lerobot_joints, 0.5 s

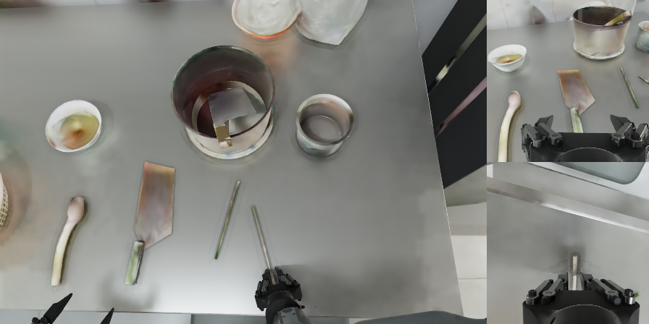R joints 3 58 -83 119 -69 -5 -73, 355 -6 14, 48 13 -87, -27 96 0, 21. L joints 117 -69 -72 -136 -24 34 33, 287 331 165, 76 -23 -60, -27 -96 2, 89. Camera 320 -7 878, 32 7 -94, 1 -100 -7
{"right_j1.pos": 2.6, "right_j2.pos": 57.6, "right_j3.pos": -83.2, "right_j4.pos": 119.4, "right_j5.pos": -68.9, "right_j6.pos": -4.5, "right_j7.pos": -73.0, "right_grip.pos": 23, "left_j1.pos": 117.2, "left_j2.pos": -69.4, "left_j3.pos": -72.4, "left_j4.pos": -136.0, "left_j5.pos": -23.8, "left_j6.pos": 34.4, "left_j7.pos": 32.7, "left_grip.pos": 100}

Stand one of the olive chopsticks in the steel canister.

{"right_j1.pos": 3.8, "right_j2.pos": 57.2, "right_j3.pos": -82.1, "right_j4.pos": 121.3, "right_j5.pos": -67.0, "right_j6.pos": -4.1, "right_j7.pos": -74.2, "right_grip.pos": 0, "left_j1.pos": 117.2, "left_j2.pos": -69.4, "left_j3.pos": -72.4, "left_j4.pos": -136.0, "left_j5.pos": -23.8, "left_j6.pos": 34.4, "left_j7.pos": 32.7, "left_grip.pos": 100}
